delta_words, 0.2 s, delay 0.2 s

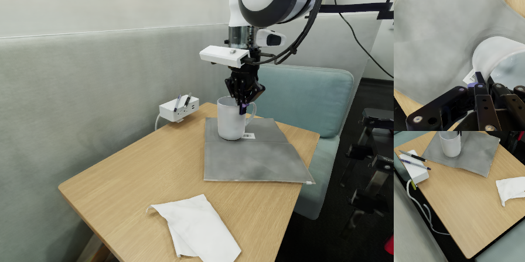R 130 238 507, 5 100 -2, -55 5 84, 5. Camera 353, 0 52 85, 100 0 0

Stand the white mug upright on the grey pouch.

R left 12 down 2 away 2 tipaway 1 cw 1 tipleft 3 close 2
